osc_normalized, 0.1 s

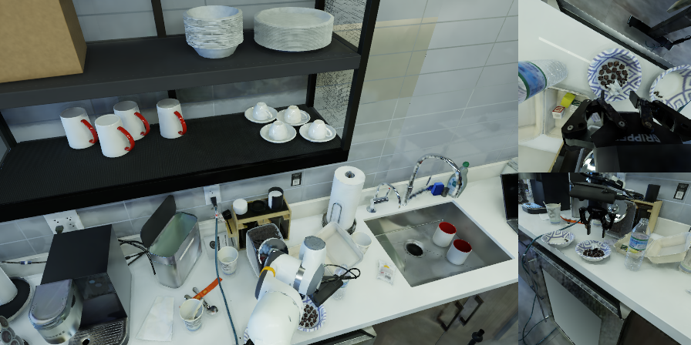R 570 -332 93, 2 1 -100, -42 91 0, 61. Camera -65 18 1287, 75 -20 -63, -26 -97 0

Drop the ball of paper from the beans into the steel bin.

[0.001, 0.003, -0.046, 0.000, 0.000, 0.000, -0.36]
